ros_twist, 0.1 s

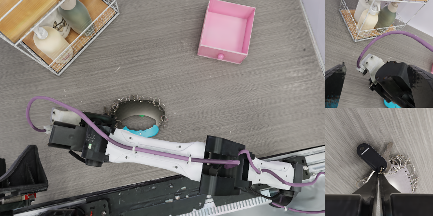R 266 162 47, 48 17 -86, 82 -44 38, 4. L 185 292 309, 99 4 -14, 10 -89 44, 85. Camera 149 21 745, 16 -4 -99, -21 -98 1

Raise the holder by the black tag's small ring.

right_twist: {linear: {x: 0.000, y: 0.000, z: 0.000}, angular: {x: 0.00, y: 0.00, z: 0.00}}
right_gripper: {position: 0.001}
left_twist: {linear: {x: 0.000, y: 0.000, z: 0.000}, angular: {x: 0.00, y: 0.00, z: 0.00}}
left_gripper: {position: 0.085}
